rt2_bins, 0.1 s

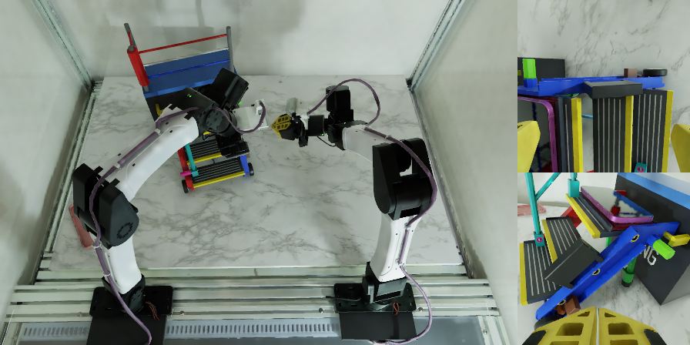R 426 -64 165, 16 96 -24, 98 -12 14, 0. L 376 42 217, 45 -23 -86, -89 -24 -40, 87. Camera -170 -5 946, 50 -1 -87, -1 -100 1

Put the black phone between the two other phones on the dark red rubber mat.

0 128 128 128 128 128 128 255 128 128 128 128 128 127 14
